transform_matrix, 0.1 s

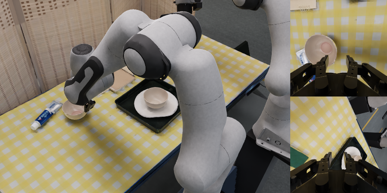R 561 -323 215, -44 37 -82, -62 53 57, 30. L 608 281 115, 22 0 -98, -98 -2 -22, 42. Camera -222 719 1008, 52 -51 -68, -70 -72 0
right matrix: -0.649 -0.621 -0.440 0.561 -0.761 0.534 0.368 -0.323 0.007 0.574 -0.819 0.215; gripper: 0.030
left matrix: 0.017 -0.976 0.216 0.608 -1.000 -0.017 0.004 0.281 0.000 -0.216 -0.976 0.115; gripper: 0.042

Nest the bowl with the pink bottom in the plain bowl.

right matrix: -0.649 -0.620 -0.440 0.561 -0.761 0.534 0.368 -0.323 0.007 0.574 -0.819 0.215; gripper: 0.031
left matrix: 0.015 -0.976 0.216 0.610 -1.000 -0.015 0.004 0.280 0.000 -0.217 -0.976 0.108; gripper: 0.043
